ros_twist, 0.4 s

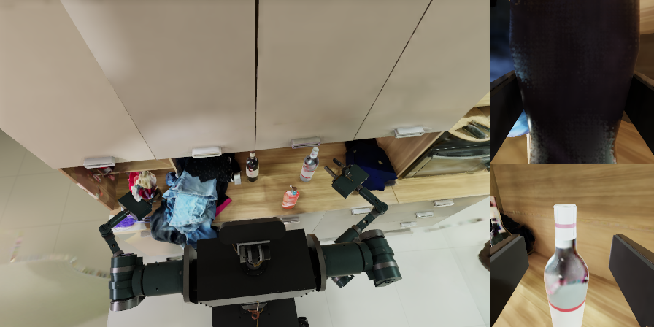R 465 -429 268, 82 57 -1, 57 -82 1, 56. L 499 478 97, 71 -66 -25, 67 74 -4, 64. Camera -135 19 1393, 50 -3 -86, -10 -99 -2

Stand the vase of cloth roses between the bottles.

right_twist: {linear: {x: 0.000, y: 0.000, z: 0.000}, angular: {x: 0.00, y: 0.00, z: 0.00}}
right_gripper: {position: 0.056}
left_twist: {linear: {x: -0.036, y: 0.038, z: 0.020}, angular: {x: -0.05, y: 0.04, z: 0.28}}
left_gripper: {position: 0.024}
